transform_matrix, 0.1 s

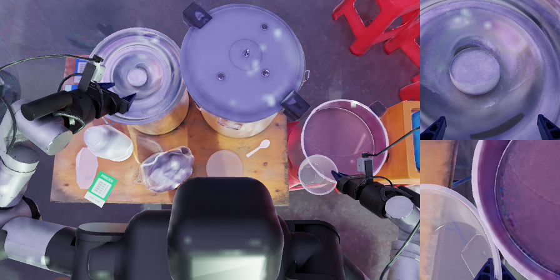R 200 -446 112, 54 33 -78, 12 -94 -32, 3. L 422 244 348, 58 -41 -70, -47 -87 12, 75. Camera 126 -6 1151, 18 0 -98, 0 -100 0
right matrix: 0.834 0.120 0.538 0.200 -0.078 -0.941 0.330 -0.446 0.545 -0.318 -0.776 0.112; gripper: 0.003
left matrix: 0.662 -0.470 0.584 0.422 -0.255 -0.874 -0.413 0.244 0.705 0.125 -0.699 0.348; gripper: 0.075

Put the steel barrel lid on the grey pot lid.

right matrix: 0.834 0.120 0.538 0.200 -0.078 -0.940 0.331 -0.446 0.546 -0.318 -0.775 0.112; gripper: 0.000
left matrix: 0.646 -0.456 0.612 0.441 -0.287 -0.888 -0.359 0.234 0.707 0.057 -0.705 0.354; gripper: 0.074
